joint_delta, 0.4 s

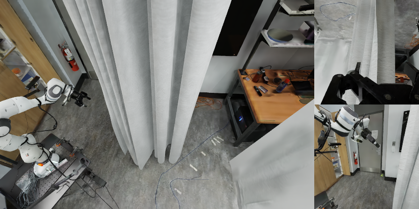R joints -23 -13 22 -126 -45 123 82, 546 -134 1225, 23 -66 -71, 88 45 -13, 88. Camera 111 -1111 2391, 51 30 -81, 50 -87 0

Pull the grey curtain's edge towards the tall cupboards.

R474619546600330381733500
